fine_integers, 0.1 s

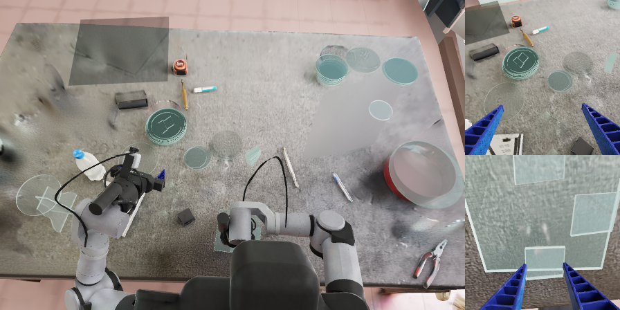R 244 20 31, 0 0 -100, -10 -99 0, 48. L 439 327 308, 80 -19 -57, -25 -97 -3, 103. Camera 31 58 1263, 44 -1 -90, 3 -100 2
24420,1952,3101,31364,-1613,-37,4844,43865,32690,30785,26773,-3646,14055,10340

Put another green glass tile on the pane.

24322,2067,2329,31369,-1601,-47,3798,43865,32690,30786,26773,-3646,14055,10340
